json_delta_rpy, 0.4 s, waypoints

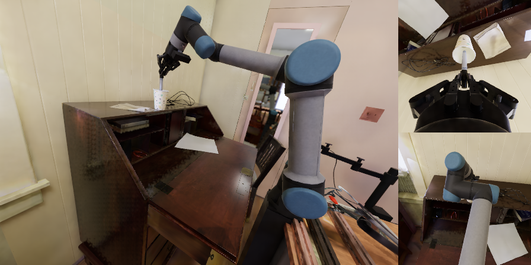R 747 64 456, 60 -18 -78, 28 96 -1, 17. Camera 193 678 422, 39 -86 -32, -87 -46 17

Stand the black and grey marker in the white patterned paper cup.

{"arm": {"position": {"x": 3.0, "y": -3.0, "z": -35.9}, "rotation": {"roll": 1.0, "pitch": 3.7, "yaw": -0.3}, "grip": 0.00}}
